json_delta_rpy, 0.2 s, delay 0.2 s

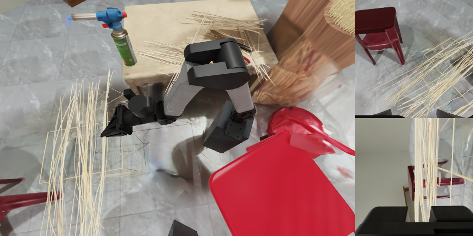R 438 4 94, 84 51 -21, -21 -6 -98, 3. L 339 299 240, 76 -1 -65, -3 -100 -1, 74. Camera 141 29 608, 15 -35 -93, -91 -41 0

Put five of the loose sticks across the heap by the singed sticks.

{"right": {"position": {"x": -9.9, "y": -22.1, "z": 4.0}, "rotation": {"roll": -0.5, "pitch": -0.9, "yaw": -3.5}, "grip": 0.00}}
